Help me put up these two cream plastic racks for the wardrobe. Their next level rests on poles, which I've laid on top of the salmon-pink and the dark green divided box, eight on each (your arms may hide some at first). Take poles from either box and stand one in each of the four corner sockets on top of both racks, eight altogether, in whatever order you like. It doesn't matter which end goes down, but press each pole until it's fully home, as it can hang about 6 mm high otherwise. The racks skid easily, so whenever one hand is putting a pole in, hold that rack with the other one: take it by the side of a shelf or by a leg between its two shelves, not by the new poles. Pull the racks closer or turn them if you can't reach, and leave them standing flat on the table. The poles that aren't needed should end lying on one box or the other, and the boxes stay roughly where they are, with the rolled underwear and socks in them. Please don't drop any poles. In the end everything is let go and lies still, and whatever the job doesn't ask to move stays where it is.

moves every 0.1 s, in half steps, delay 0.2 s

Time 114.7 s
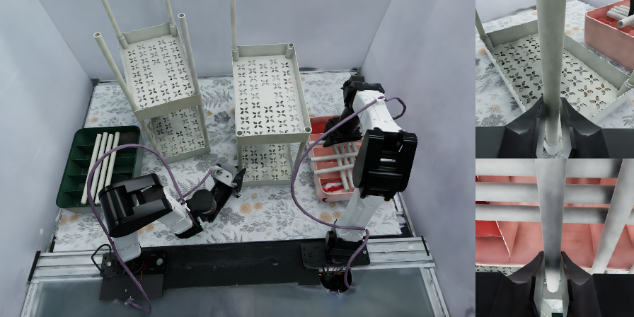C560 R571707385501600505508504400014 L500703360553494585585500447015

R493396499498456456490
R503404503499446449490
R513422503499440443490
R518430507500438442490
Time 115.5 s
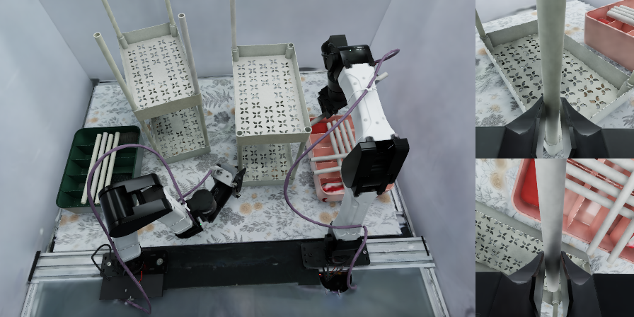C560 R566678393532591527554506416014 L500703360553494585585500447015

R505382549543434450490
R500366552552434455490
R493360557559436459490
R486368556561438460490
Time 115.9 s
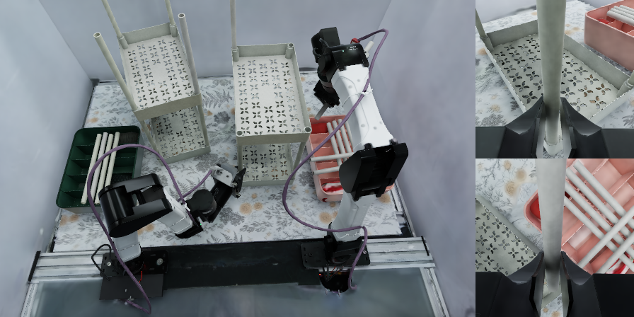C560 R565666399537578550578502438014 L500703360553494585585500447015

R476378564561438463490
R468380570563438467490
R457376574568436474490
R447370573571434479490
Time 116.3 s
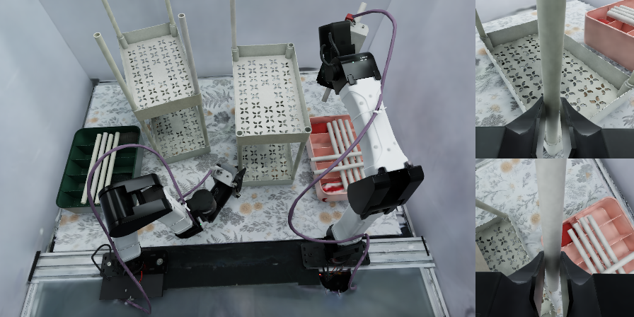C560 R563650405530557577593502463014 L500703360553494585585500447015

R442364574576434486490
R436356574580434490490
R432362584579438494490
R426370589576442497490
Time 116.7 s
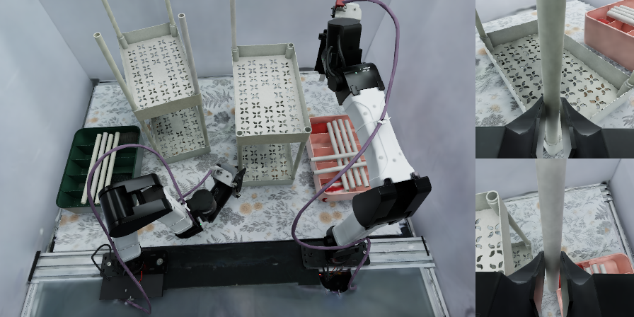C560 R556637415507532594600502491014 L500703360553494585585500447015

R418396601564452500490
R415430614548460499490
R425464605534472498490
R435476584525480498490
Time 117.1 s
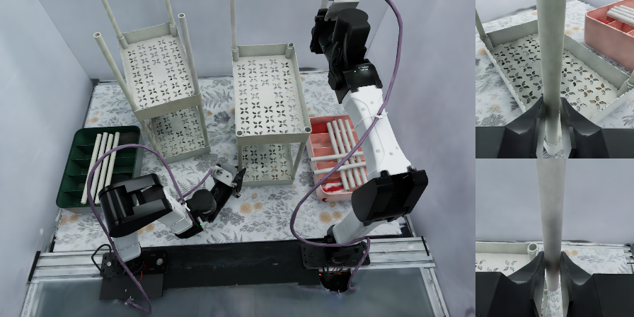C560 R547626429487508599599503513014 L500703360553494585585500447015

R448484551521486497490
R456480533520488499490
R465480520520490499490
R474482515517492499490
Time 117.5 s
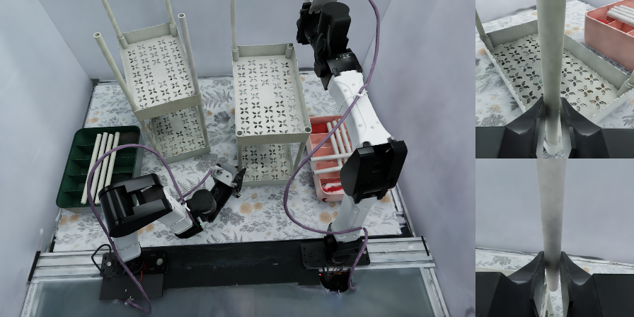C560 R540633441482507598598502518014 L500703360553494585585500447015

R479480509517492499490
R482480506515494497490
R483482504513494498490
R483486504513494498490
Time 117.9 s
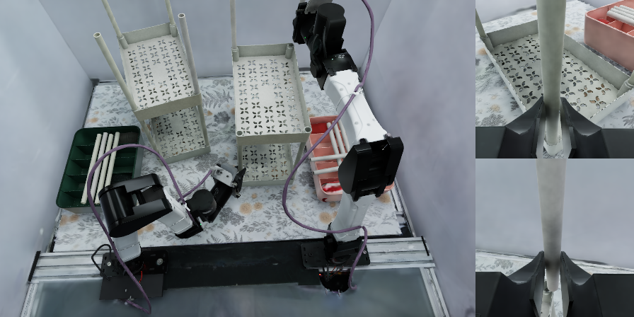C560 R539632442481504598598502519014 L500703360553494585585500447015

R485488505511494496490
R485488505511494496490
R486492504510494498490
R489496504507494498490
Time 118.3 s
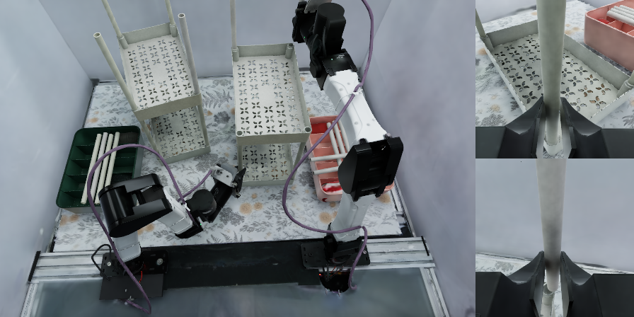C560 R538630442480502598598501520014 L500703360553494585585500447015

R495502503
hold
hold
hold
